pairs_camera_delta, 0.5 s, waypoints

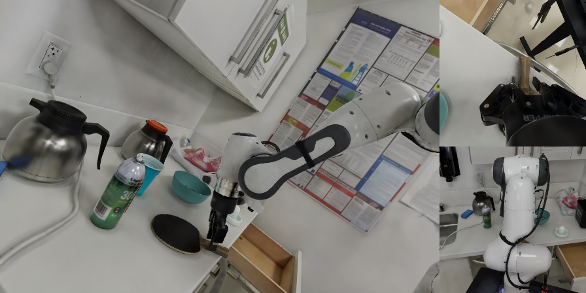R -24 290 724, -27 94 19, 16 24 -96, 52. Camera 387, 53 -84 -15

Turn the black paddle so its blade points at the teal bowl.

position x=-3 y=+8 z=-2 rotation rx=+0.5 ry=+1.4 rz=+1.5 grip=-40
